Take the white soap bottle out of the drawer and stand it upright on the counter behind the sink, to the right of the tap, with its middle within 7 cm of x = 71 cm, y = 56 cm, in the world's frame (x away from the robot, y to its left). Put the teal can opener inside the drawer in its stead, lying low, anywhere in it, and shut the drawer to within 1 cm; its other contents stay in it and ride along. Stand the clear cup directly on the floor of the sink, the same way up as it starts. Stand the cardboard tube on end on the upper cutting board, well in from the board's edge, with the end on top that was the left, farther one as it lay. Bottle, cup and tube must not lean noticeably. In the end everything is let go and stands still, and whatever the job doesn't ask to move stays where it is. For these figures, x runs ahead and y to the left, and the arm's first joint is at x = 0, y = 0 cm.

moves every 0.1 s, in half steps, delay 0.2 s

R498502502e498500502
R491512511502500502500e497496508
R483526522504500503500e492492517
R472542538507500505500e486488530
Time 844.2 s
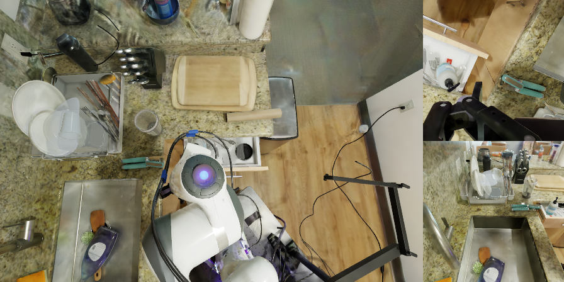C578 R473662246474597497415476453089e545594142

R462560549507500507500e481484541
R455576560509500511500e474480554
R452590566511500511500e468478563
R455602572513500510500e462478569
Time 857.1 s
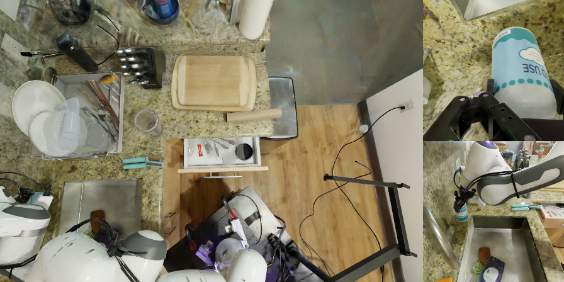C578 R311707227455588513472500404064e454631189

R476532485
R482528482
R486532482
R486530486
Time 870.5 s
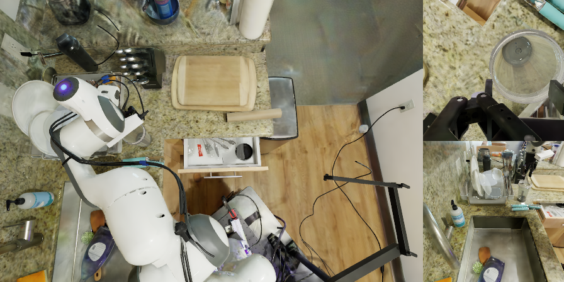C578 R413695302504600502423504437063e483610206

R468524452504492498500
R487522475506496497500
R499532494508500499500
R504534503508502499500
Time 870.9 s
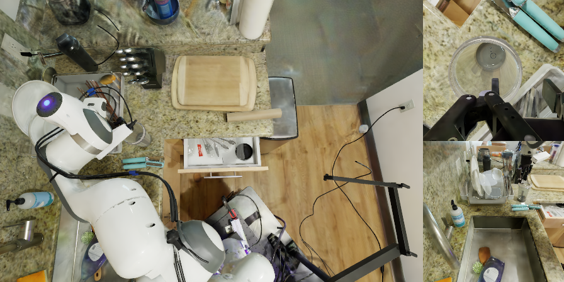C578 R405697292504600501427503431054e481608203

R505534507508502499500
R503528508508502499500
R501524508508502499500
R499522510508502499500
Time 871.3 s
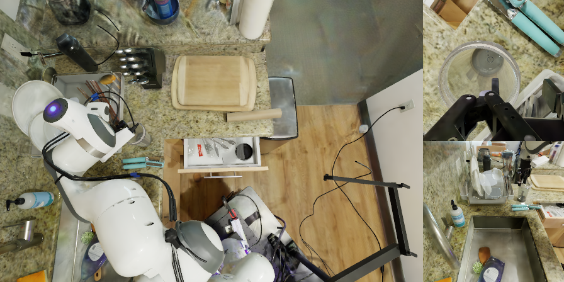C578 R405702290503600501428503431054e481608203

R499522510508502499500
R498522512508502499500
R498522512506502499500
R498522512506502499500
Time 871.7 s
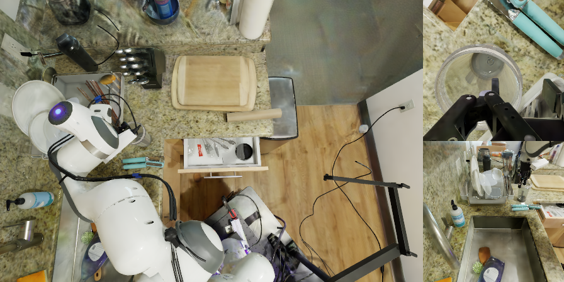C578 R405705290503600501428503431054e481608203

R496518513506502499500
R494514515508502499500
R494510515508502499500
R494506515508502499500
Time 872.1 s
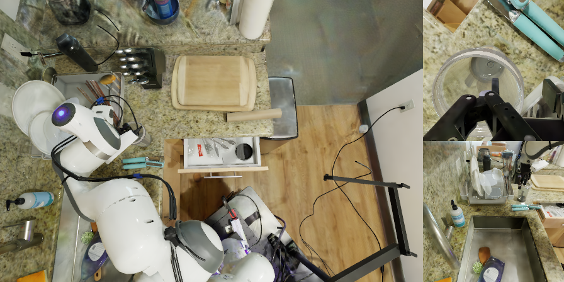C578 R406707290504600501428503431054e481609203

R494506515506502499500
R494506515506502499500
R496506513506502497500
R497506510506502497500
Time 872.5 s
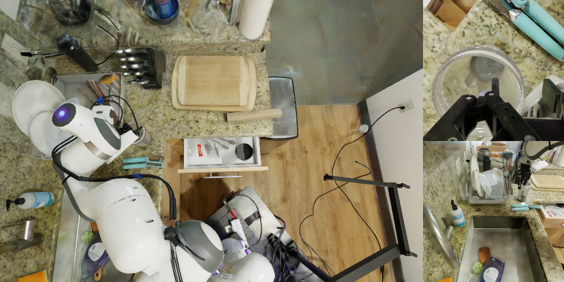C578 R406707290503600501428503431054e481609203

R497502506
R497500504
R498498502
R498496502
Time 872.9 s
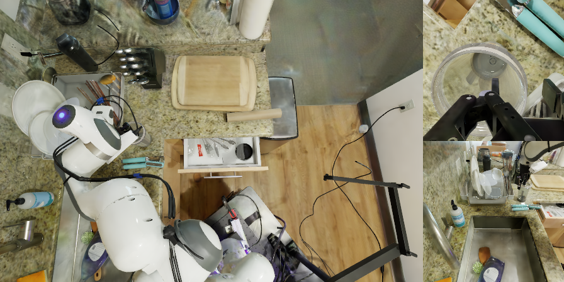C578 R405708291504600503427505432054e480609203

R500496502
R498498502
hold
hold
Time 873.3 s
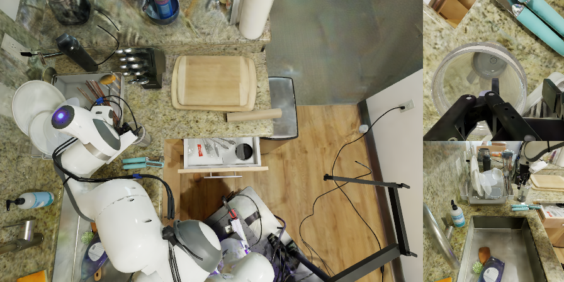C578 R405708292504600504427506432054e480609203

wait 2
R502500500498500500460
R502500500498500500460
R502500500498500500460
R502500498498500500460
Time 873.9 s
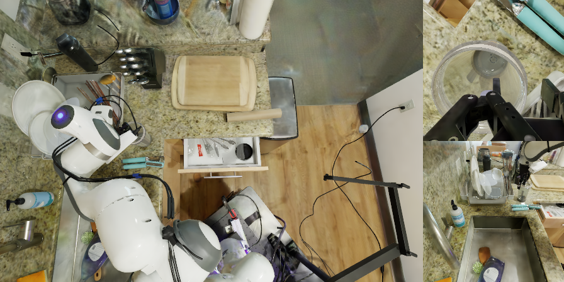C578 R405708292504600504427506432047e480609203

R502500498498500500467
R502498498498500500476
R502498498498500500486
R500498498498500500493
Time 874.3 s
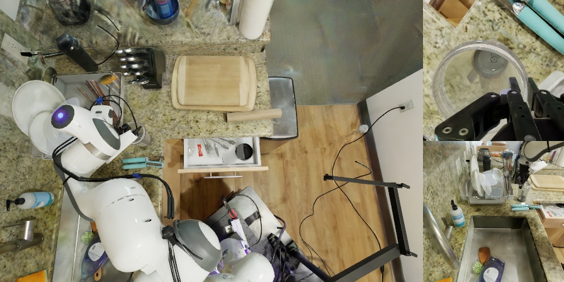C578 R405708292504600504427506432011e480609203

R500498498500500500493
R500498498500500500493
hold
hold
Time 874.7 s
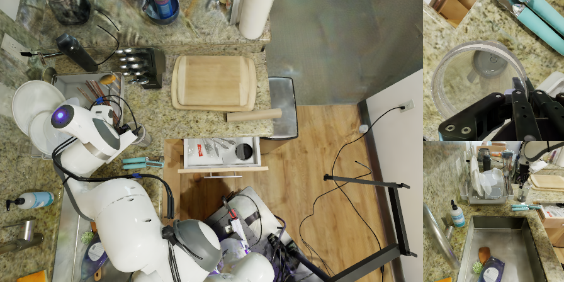C578 R405708292504600504427506432007e480609203

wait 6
R500480500
R500462500
R500426496
R501398492
R499394472500496500493
R494404452500494500493
R487436415500488500493
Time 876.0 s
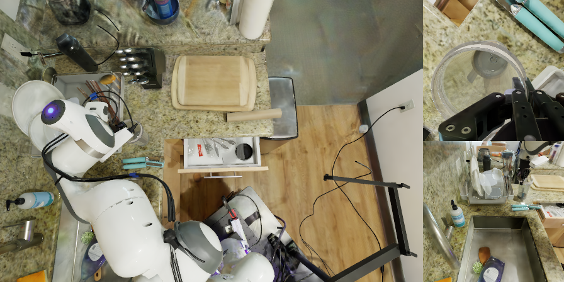C578 R404699292504600504427506432007e481608202

R482466385500484500493
R478492354502482500493
R479506331502480498493
R476510324504478500493
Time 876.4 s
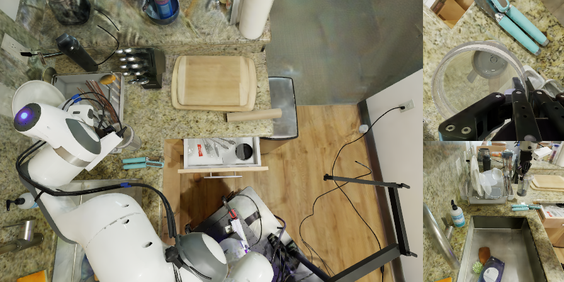C578 R400688281503600503431504428007e483604197

R472512324506478501493
R466512329506478501493
R463512335506478503493
R454514342506478503493
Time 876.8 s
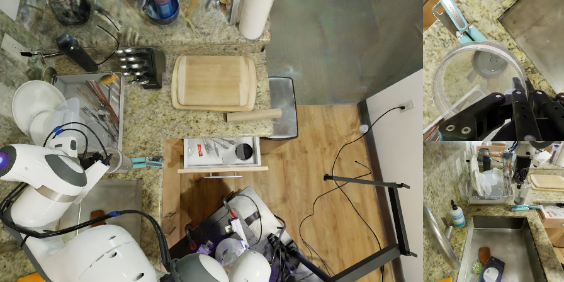C578 R393689258504600501438504421007e486599188

R447516347506480503493
R444530362506480503493
R442542372506482503493
R454572403506486503493
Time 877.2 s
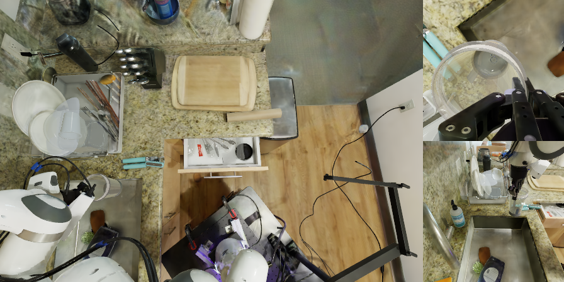C578 R382692229504600502449504414007e486596181

R459598427506488503493
R473636461506492503493
R484662482504496501493
R494676497
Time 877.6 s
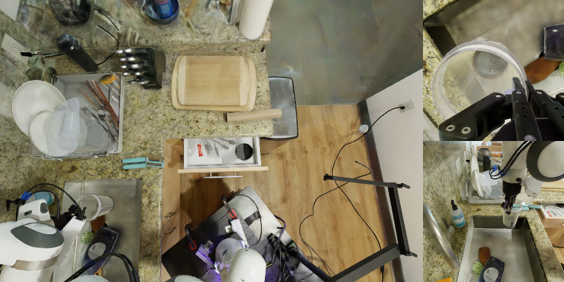C578 R375701212503600503456504410007e482598178

R497678504
R497656506
R499634506504500503493
R499592506504500503493
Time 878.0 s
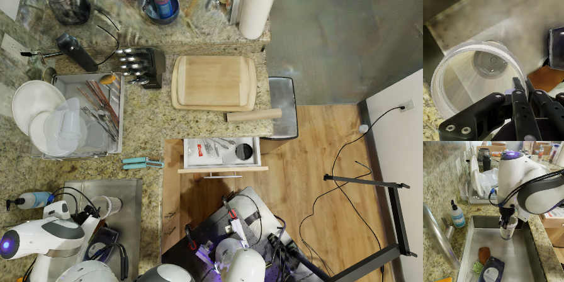C578 R374726210504600503457504410007e474604180

R499562504506498503493
R499530504507498505493
R497510504507500505493
R499502504504500503493
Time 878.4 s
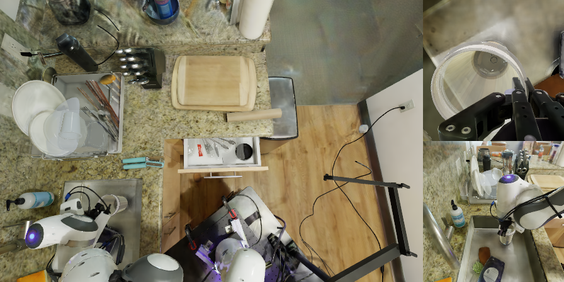C578 R374741210504600503458504410007e467610183

hold
hold
hold
hold
hold
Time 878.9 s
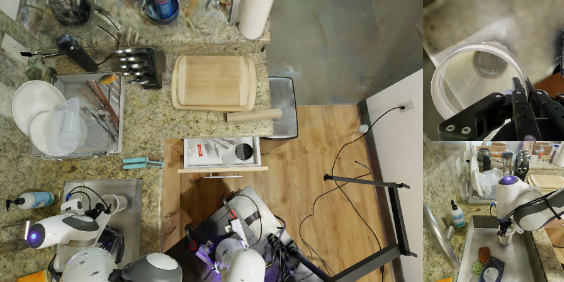C578 R373742210503600503457504410007e467611183

R506500497
R506500497
R504498500
R504496500
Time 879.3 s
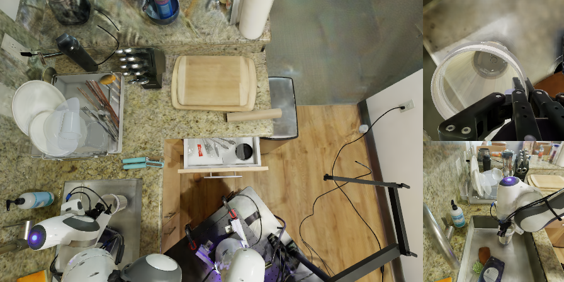C578 R373743210503600505458505410007e467611182

R502494502
R502494500
R502494500
R502496500
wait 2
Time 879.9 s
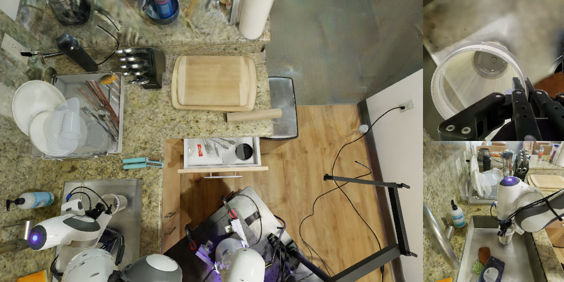C578 R373742210502600505457505410007e467610182

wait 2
R500510500
R500516500
R500522500
R496520500
R494522501
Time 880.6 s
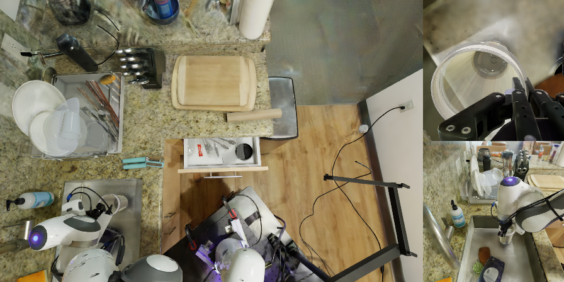C578 R374743210503600505458506410007e467610182

R490526503
R490532503
R488534503
R488530503
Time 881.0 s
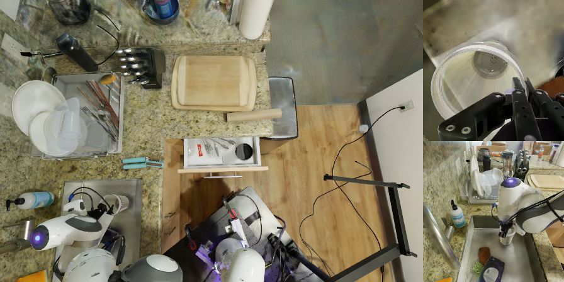C578 R375744210503600505458505410007e467610182

R488524503
R488518503
R486514504
R486514504
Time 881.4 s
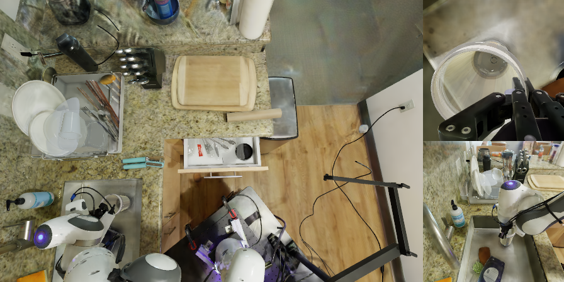C578 R375746210503600504458505410007e466611182

R486514504
R488514503
R488510501
R490506501
R492504501
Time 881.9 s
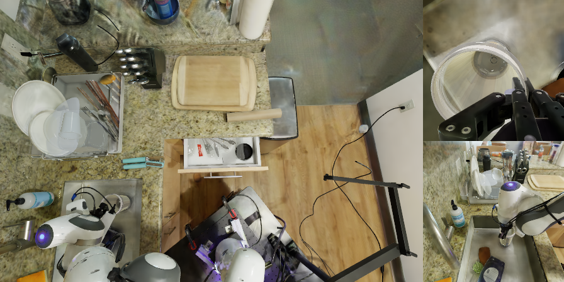C578 R375747210503600505458505410007e465612182

R496504502
R500504502
R502504500
R504504500
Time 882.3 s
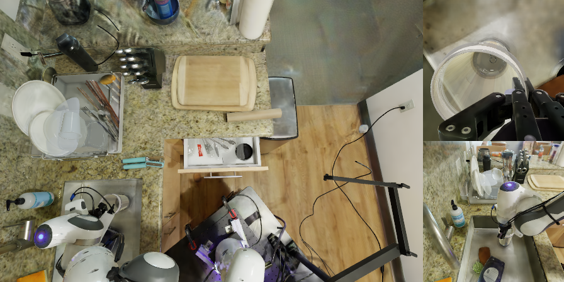C578 R373747210502600505458505410006e465612183

R504504500
R504504500
R504504500
R504504500
R504504500
R504504500
R504504500500500500539
R504504500500500500539
R504504500500500500537
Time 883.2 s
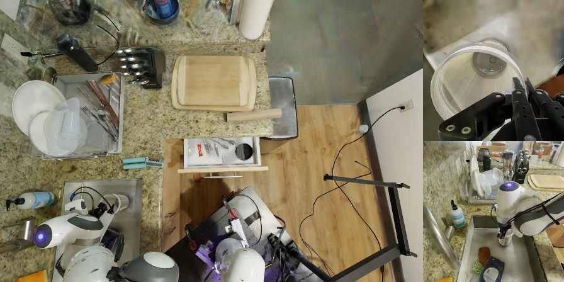C578 R373747210502600505458505410007e465613183

R500494500500500500528
R494484499500500502519
R492482499500500504511
R496484499
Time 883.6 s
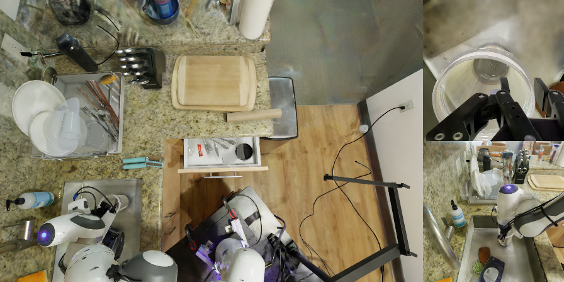C578 R374750210504600505457506410039e464614183

R500486498
R501490496
R503492496
R505496495
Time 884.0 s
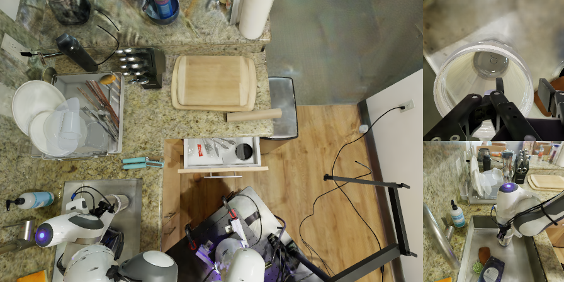C578 R373749211503600505457505410045e464613183

R507500495
R508502497
R506502497
hold
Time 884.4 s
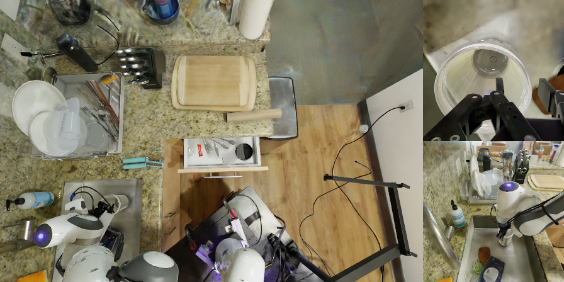C578 R373748211502600505457505410045e464613183

hold
hold
hold
hold
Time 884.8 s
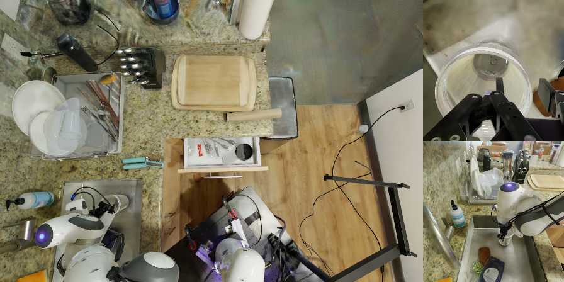C578 R374748210502600505458505410045e465613183

R500482500500500500529
R500464500500500500529
R502430504500498498526
R509402505500498498518
R525392523497492494509
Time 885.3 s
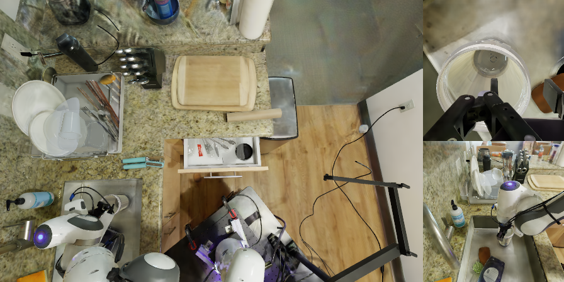C578 R373745211501600505457505410061e466611182

R539394539497488494500
R564416573495476491500
R581436599493470489500
R594452621490464487500
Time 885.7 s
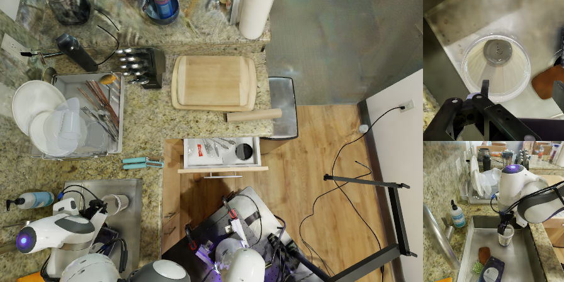C578 R374730214502600507460507409074e472605181

R599458631488460487500
R599458631489458489500
R597456629489456489500
R594456625487456490500
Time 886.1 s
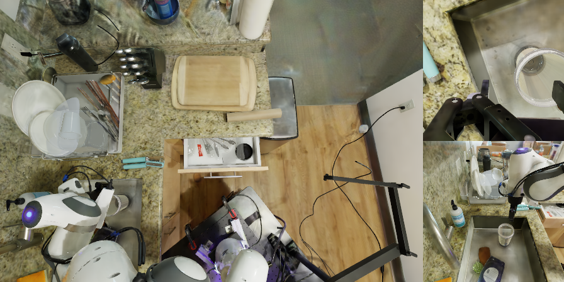C578 R386723231506600506473507404074e479601185

R592456624487456490500
R581474619489460491500
R571492614489464491500
R552524592491472493500
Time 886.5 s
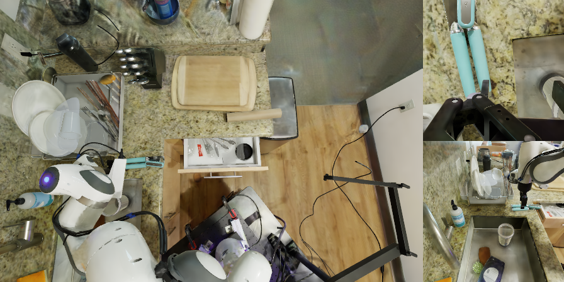C578 R403716254511599504495505400074e485599189

R537550574491478495500
R515560553493484495500
R499560540496488499500
R488544530498492500500
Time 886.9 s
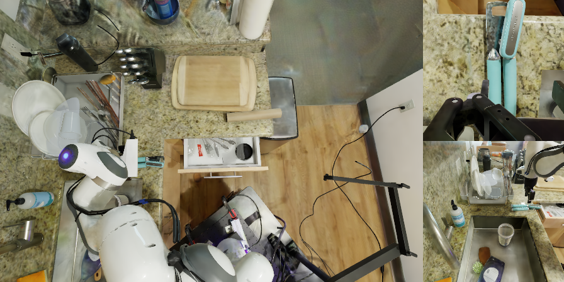C578 R414717266513599503506502400074e487600193

R483526526498494500500
R485512524498494500500
R485506524498494500500
R485506522498494500500
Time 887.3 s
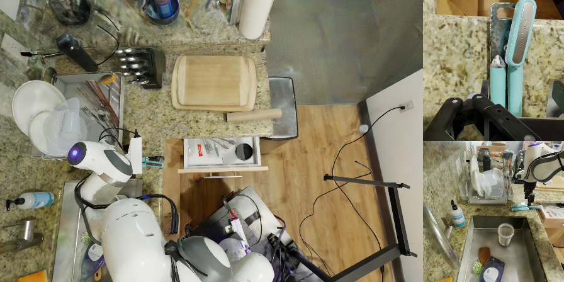C578 R416723268514599502508500400074e485602196

R487508522498494500500
R490508517
R493508511
R497504504
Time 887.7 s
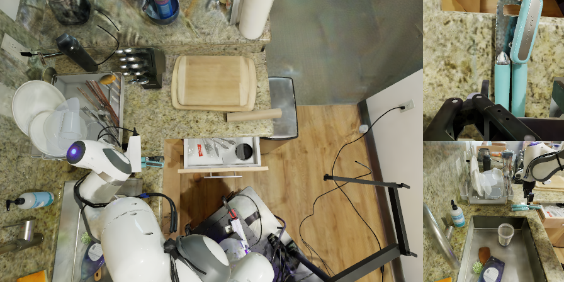C578 R414723270514599502510501400074e484603196

hold
R499498494
R501496494
R501496496
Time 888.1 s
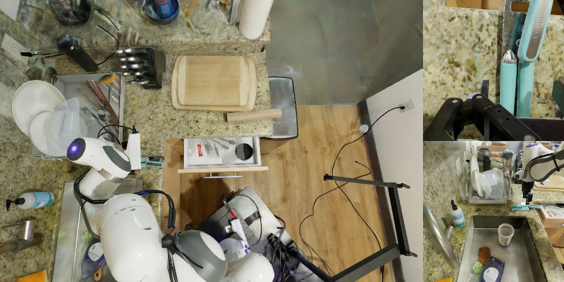C578 R413725271514599502511500401074e483604198

R503498496
R501498496
R501498496
R501498496
R501498496
R501498496
R510516497
R516534498
R516552498
R510560503
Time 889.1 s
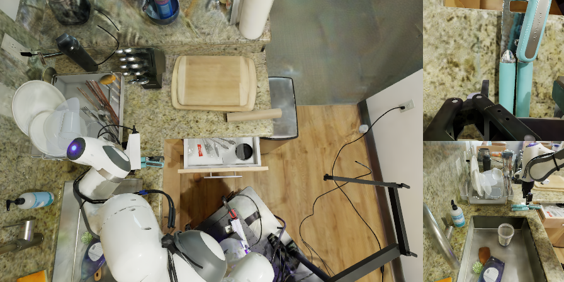C578 R414725271514599501511499401074e483605198

R505560505
R501550508
R497542508
R497534510
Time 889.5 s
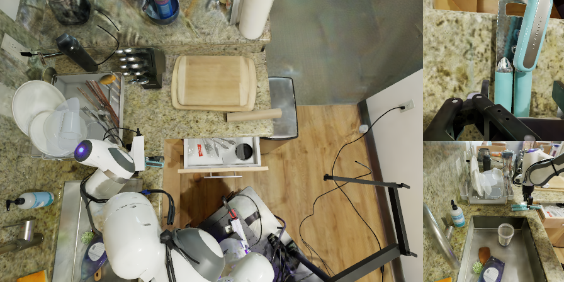C578 R416731270515599500511498401074e482606199

R497532510
R497532508
R497532508
R497532508
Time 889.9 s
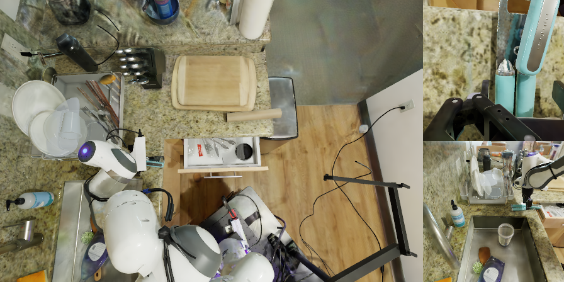C578 R416735270515599500511498401074e480607200

R497526508
R497520508
R497516508
R497512508
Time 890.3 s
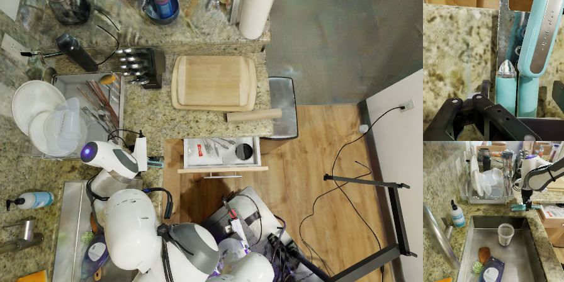C578 R416738270515599500511498401074e480608201

R499512506
R500508504
R500504502
hold
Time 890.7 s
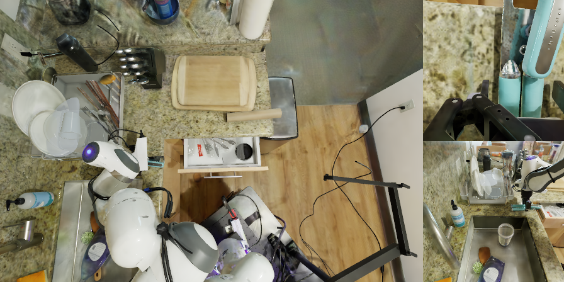C578 R415739271514599501511499401074e479609201

hold
hold
R500498498500500500460
R500498498500500500460
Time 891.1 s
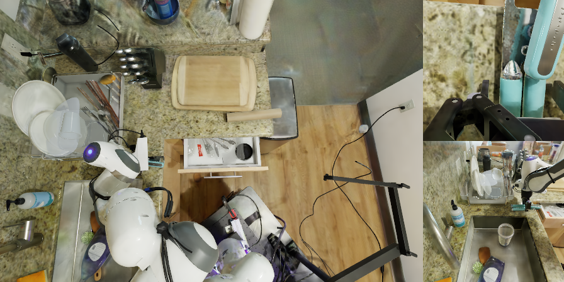C578 R415740271514599501511500401074e479609201

R500498498500500500460
R500498498500500500460
R500498498500500500460
R500498498500500500460
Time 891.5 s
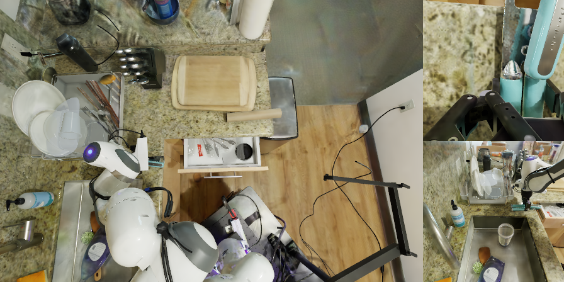C578 R415740271514599501511500401053e479609201

R500498498500500500460
R500498498500500500460
hold
hold
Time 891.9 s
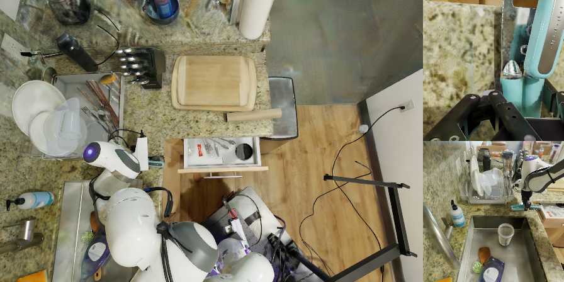C578 R415740271514599501511500401048e479609201

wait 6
R502478500
R502458500
R518430502
R537404503
R576406509
R608418513500502498490
R651446517
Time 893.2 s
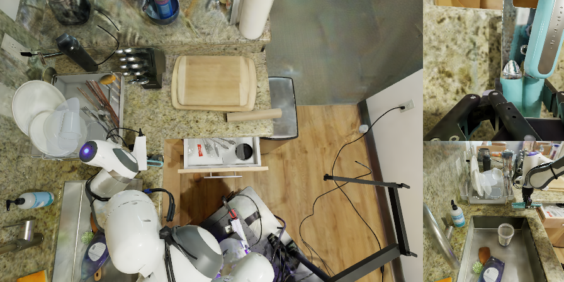C578 R416733271513599502510500401048e482606199

R678470518498500498490
R690484519498500498490
R690488523
R688488521502498500490
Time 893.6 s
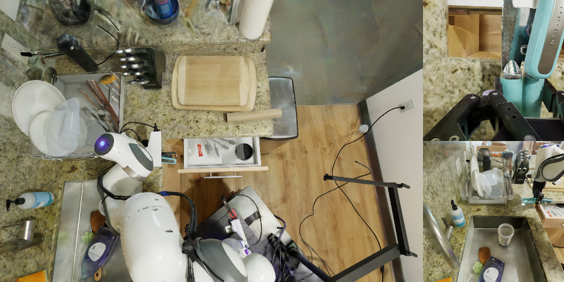C578 R436726275514599500507499400048e492599196

R684484521504498501490
R680484522
R678482524504498501490
R668492523
